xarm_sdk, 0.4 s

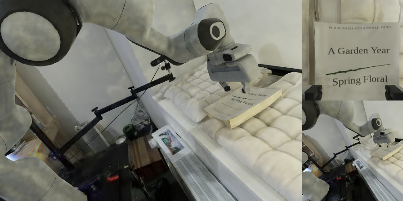R 687 102 118, 3 -23 -97, 16 -96 23, 77. Camera 413 -374 445, -2 90 -43, 91 -17 -39
arm.set_servo_cartesian([687.4, 101.8, 118.1, 166.9, 0.7, 9.5])
arm.set_gripper_position(838)

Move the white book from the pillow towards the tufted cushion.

arm.set_servo_cartesian([684.1, 59.5, 122.4, 184.9, 0.2, 11.1])
arm.set_gripper_position(850)
